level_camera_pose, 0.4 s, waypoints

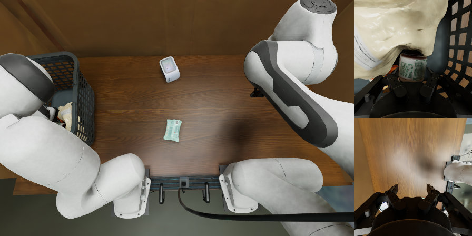R 285 575 340, 0 100 2, 2 2 -100, 85. L -624 849 236, -4 99 -11, 2 -11 -99, 77. Camera 907, 0 94 33, 100 0 0
R571644335500600502502502400085 L344712309496599489502489401077

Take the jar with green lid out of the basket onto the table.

L343712310496599489501489401050
